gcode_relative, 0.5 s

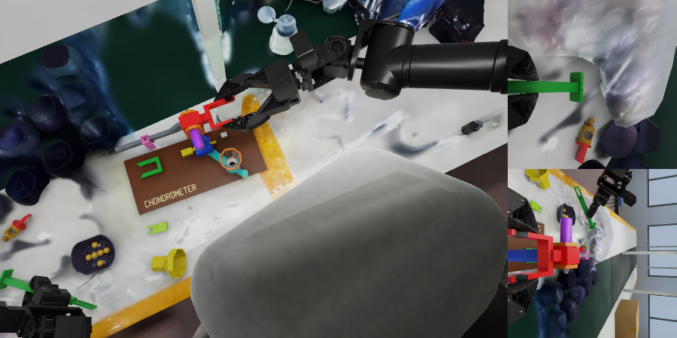R 406 10 212, 0 96 -26, 100 0 0, 53. L 211 552 67, 43 59 -69, 80 -60 0, 14. Camera 145 34 873, 19 -7 -98, -34 -94 0

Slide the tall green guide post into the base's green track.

T1 G91 G1 X0.0 Y0.0 Z0.0 A0.0 B0.0 C0.0 S11.8
T2 G91 G1 X38.7 Y20.5 Z45.2 A11.4 B-1.2 C-11.2 S0.0
